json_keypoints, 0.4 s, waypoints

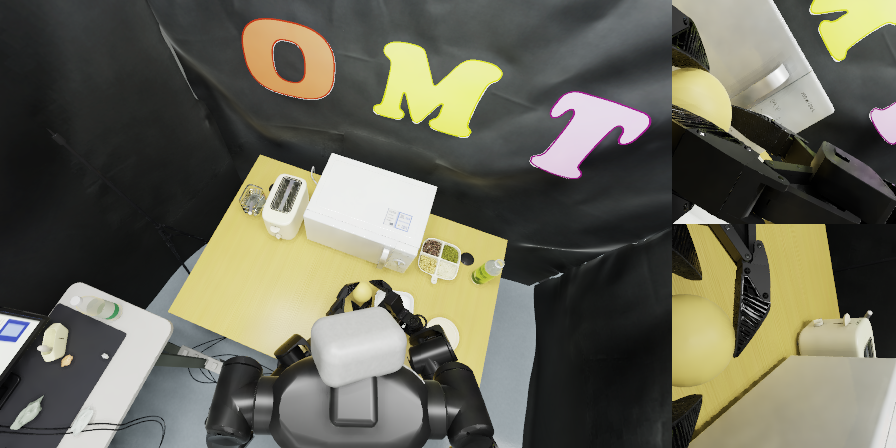R 337 -59 141, 58 65 -50, 74 -67 0, 92. L 338 -78 144, 76 -64 -6, -58 -64 -50, 70. Camera 56 43 1343, 41 -1 -91, 2 -100 2
{"right": {"points": [267.8, -136.6, 201.6, 295.1, -21.6, 141.7, 378.8, -96.6, 141.2]}, "left": {"points": [246.6, -0.7, 151.6, 311.8, -106.8, 121.7, 364.2, -49.3, 166.5]}}

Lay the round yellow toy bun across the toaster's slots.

{"right": {"points": [268.7, -137.8, 202.0, 296.1, -23.0, 141.8, 379.8, -98.1, 141.6]}, "left": {"points": [272.3, 32.1, 137.4, 350.6, -60.0, 117.7, 378.8, -28.2, 141.1]}}
